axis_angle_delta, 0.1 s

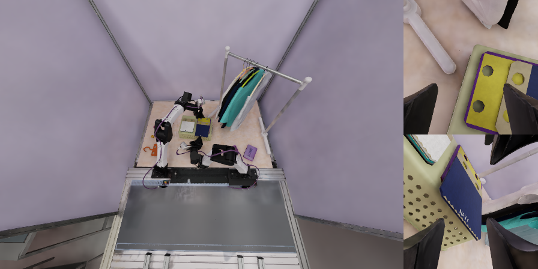R 248 45 115, 100 7 0, 4 -49 87, 51. L 477 5 157, 13 -86 -50, -99 -16 1, 77. Camera -164 -15 962, 47 3 -88, 1 -100 -3

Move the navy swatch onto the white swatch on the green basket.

right position: 0.2 0.2 -0.1; rotation: -0.96 -0.27 0.06 3.0; gripper: 5.0
left position: 0.2 -0.1 -0.4; rotation: 0.75 0.62 0.24 0.1; gripper: 5.3
